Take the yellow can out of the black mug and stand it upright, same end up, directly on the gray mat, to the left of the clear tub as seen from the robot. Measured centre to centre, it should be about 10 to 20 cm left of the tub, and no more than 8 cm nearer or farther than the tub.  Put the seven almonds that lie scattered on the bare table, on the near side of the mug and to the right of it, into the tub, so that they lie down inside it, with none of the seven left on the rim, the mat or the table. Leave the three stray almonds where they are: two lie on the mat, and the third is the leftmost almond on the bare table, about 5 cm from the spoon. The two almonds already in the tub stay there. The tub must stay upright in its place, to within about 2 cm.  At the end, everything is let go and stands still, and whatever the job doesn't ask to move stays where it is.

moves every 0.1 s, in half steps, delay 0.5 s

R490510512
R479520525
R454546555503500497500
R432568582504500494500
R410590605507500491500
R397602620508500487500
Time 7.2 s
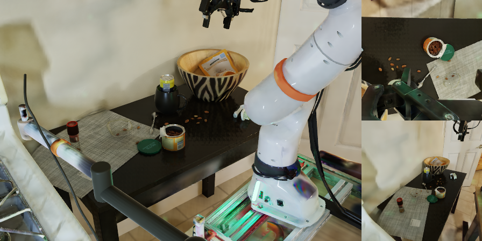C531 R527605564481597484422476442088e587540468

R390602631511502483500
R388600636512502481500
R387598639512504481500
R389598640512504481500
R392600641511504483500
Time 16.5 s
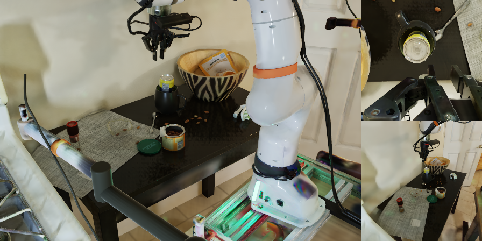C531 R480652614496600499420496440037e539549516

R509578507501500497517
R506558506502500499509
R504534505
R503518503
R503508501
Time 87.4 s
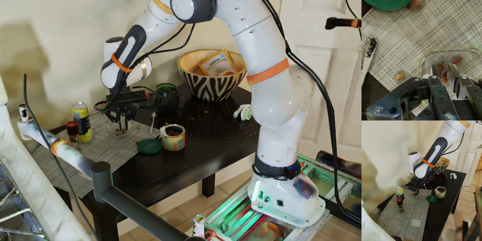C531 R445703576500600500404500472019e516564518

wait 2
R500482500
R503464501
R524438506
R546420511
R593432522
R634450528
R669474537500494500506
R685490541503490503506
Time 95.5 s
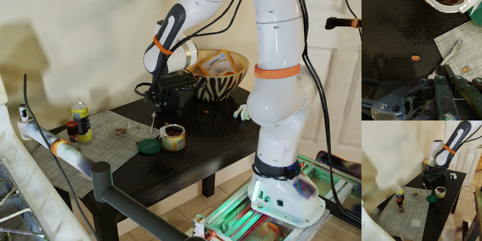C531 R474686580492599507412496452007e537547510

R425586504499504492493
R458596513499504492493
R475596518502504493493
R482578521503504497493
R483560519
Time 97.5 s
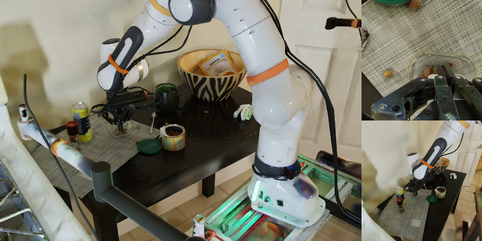C531 R442703573499600499410499456007e515565517

R504496499
R504496499
R504496499
R504496499
R504496499
R504496499
R504496499
R503498497
R505498496
R505500496
R503500497
hold
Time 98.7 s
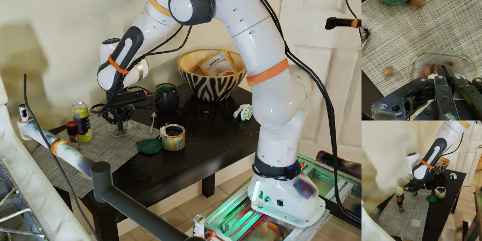C531 R442703574499600500410499456007e515565517

hold
hold
hold
R500500500500500500514
R500500500500500500511
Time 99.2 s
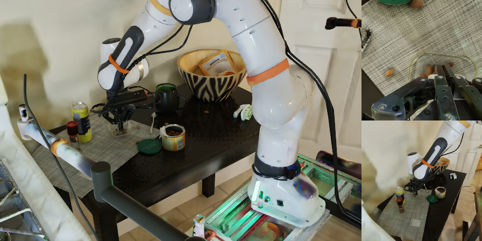C531 R442703573500600500410500456007e515564517

R500500500500500500511
hold
hold
hold
hold
hold
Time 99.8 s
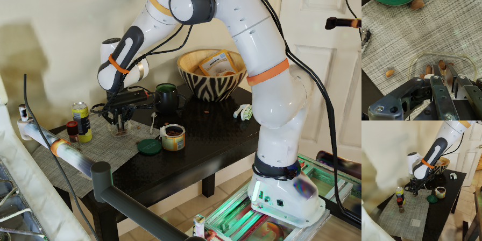C531 R442703573500600500410500456018e515564516

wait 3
R503480501
R504460501
R530436506
R557418509
R607432519502496499500
R648452527503492501500
R681476535511486507506
R694490542518482515506
R697494546526476520510
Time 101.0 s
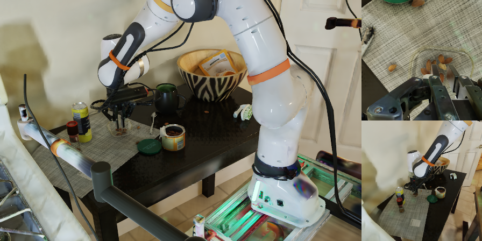C531 R444697575499600501410499457018e519560515

R695494544532472523505
R689490551534472524500
R652488545527474522500
R624486542525478516500
R599488543522482513500
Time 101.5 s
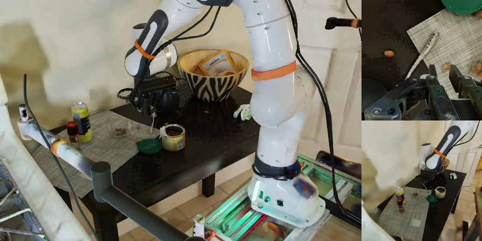C531 R477692585493599511413499450028e535550514

R583486547519486512500
R584492550517486511500
R580492556517488511500
R594500570515490512500
R600506581515490512500
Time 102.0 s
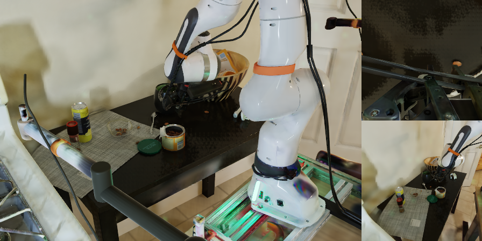C531 R503692593480595523420498440030e550546517

R578530587510492511500
R552552590508496510500
R506564581506496511500
R477570572505496509500
R469564560505498509500
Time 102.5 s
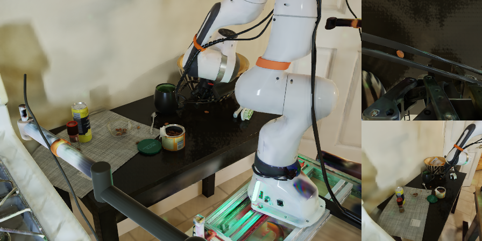C531 R522691600475592529425501434030e566547523

R468554554506498506500
R477540547506498504500
R484532544505498502500
R490522542505500502500
R491516539505500502500
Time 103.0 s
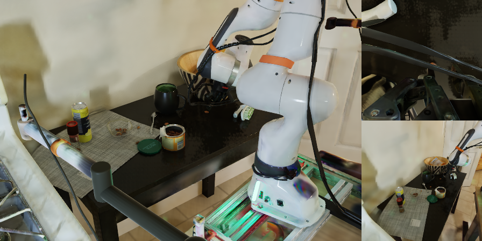C531 R529700608472591530426500433030e576554532

R494512536505500502500
R495510534505500502500
R494508532505500502500
R496506531507500502500
R496506529507500502500
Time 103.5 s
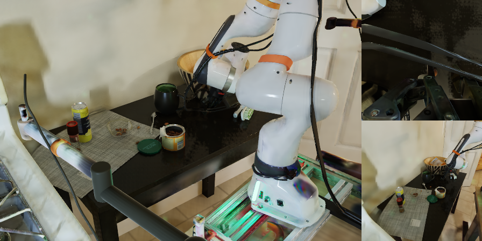C531 R526706611471591530426499433030e575560539

R496506529505498502500
R496506525
R498504518
R500502511
hold
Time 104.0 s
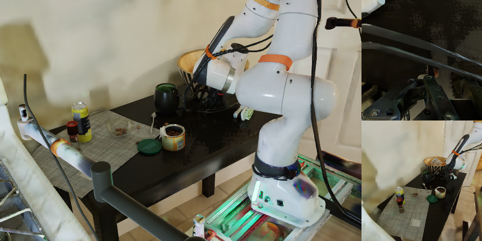C531 R526706612471591531426499433030e575561540

hold
R503498497
R503498497
R502498495
R502498495
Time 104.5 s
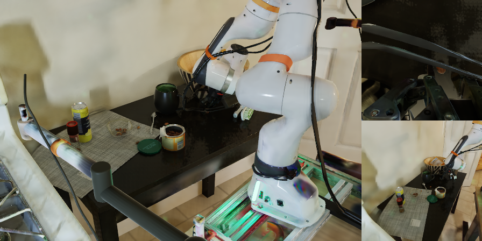C531 R525708615470590532426499432030e576563542

R501498496
R500498494
R498498494
R498498494
R498498494
R498498494
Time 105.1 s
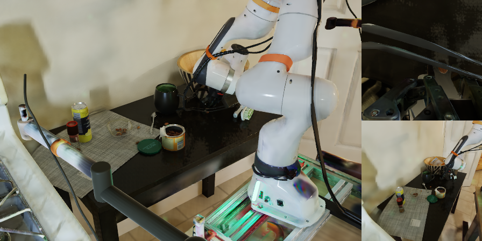C531 R526708616470590532426500432030e576563542

R499498496
R499498496
hold
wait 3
R502498499500502500470
R502498499500502500470
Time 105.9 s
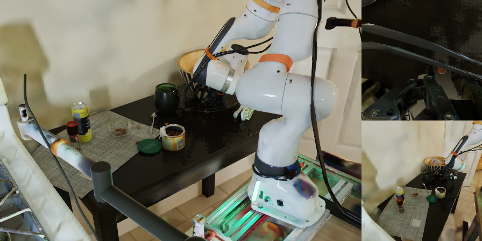C531 R525708615470590532426499432030e577563542

R502498499500502500473
R500498500500502500482
R500498500500502500489
R501498502500502500489
R501498502500502500489
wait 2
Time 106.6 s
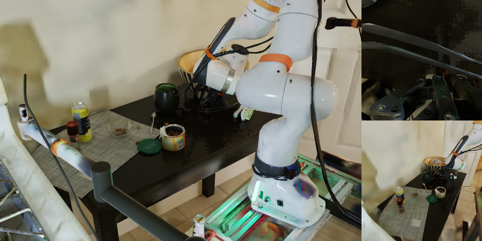C531 R526707615470590532426500432011e577563542

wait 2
R504480494
R510464488
R515432471
R520406456
R497408439497496497490
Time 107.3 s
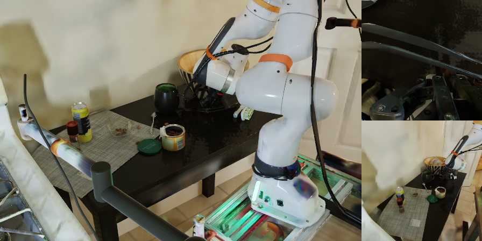C531 R526707615470590532426499433011e577562541

R473418427495494493490
R424446413491488486490
R386466407488484483490
R403480431489488487490
R407482444490486484490
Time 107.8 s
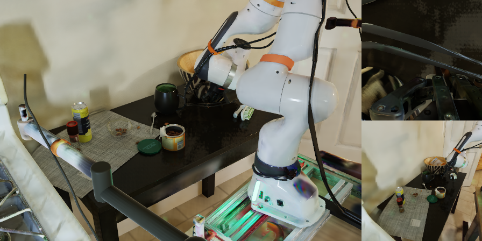C531 R526697612469589534425499433011e575556534

R433486461490488484490
R419492459487484481490
R423490468488484483490
R390488461484476478490
R368492454482470473490
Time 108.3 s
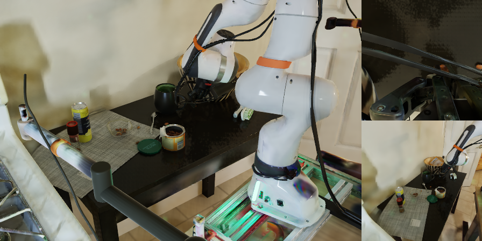C531 R509690597473593526432500427011e563547522

R343494453478466468490
R326496454477466466490
R321502465480470469490
R322512477482474473490
R339530490488482479490
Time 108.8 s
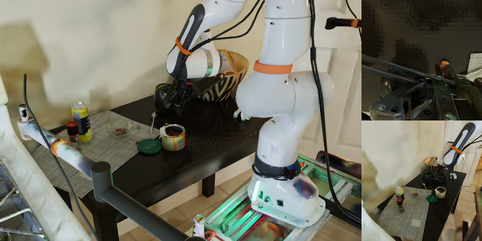C531 R492689587481597515441501419011e549545515

R353544498490488484490
R388574507494492489490
R415596512497496491490
R452608520499498492490
R477610523500498494490
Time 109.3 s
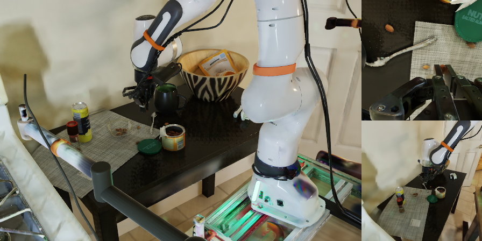C531 R457683574496600501457499410011e537550515

R488592526
R492572524
R491548522
R490532519
R489524517
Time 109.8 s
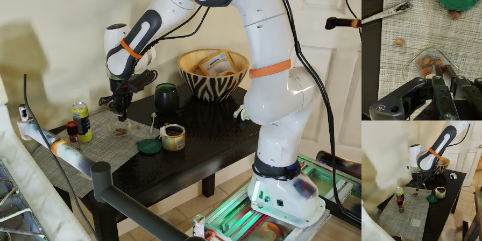C531 R446694572499600499459498409011e527558521

R491522516
R493524515
R494522513
R495518510
R496510506
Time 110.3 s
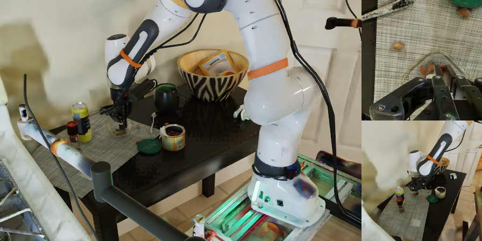C531 R445700573499600498458498409011e524562525

R499504503
hold
R502494499
R502494499
R503496497
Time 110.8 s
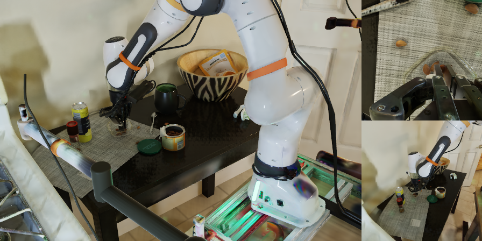C531 R445703575500600499460499408011e522564525

R503496497
R503496497
R503496497
R503496497
R503496497
R503496497
R503496497
R503496497
R505498496
R505498496
R505500496
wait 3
